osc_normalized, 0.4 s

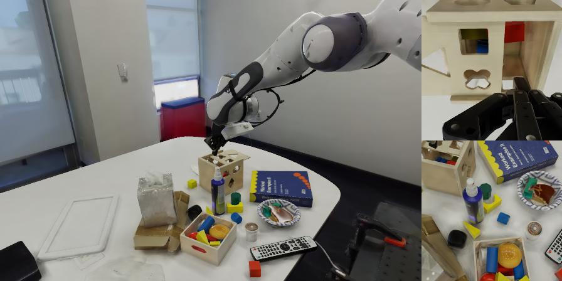R 786 -245 172, 30 -6 -95, 21 98 0, 1. Camera 155 523 610, 60 -71 -36, -77 -64 -3

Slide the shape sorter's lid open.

[-0.008, 0.014, -0.045, 0.000, 0.025, 0.006, 0.99]
